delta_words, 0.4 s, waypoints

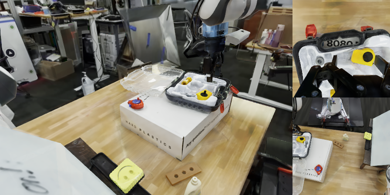R 266 319 702, 10 99 -8, -63 0 -77, 76. Camera 538, -1 50 87, 100 3 0

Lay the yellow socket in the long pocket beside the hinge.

R left 25 down 2 near 11 tipaway 4 cw 2 tipleft 5 close 1
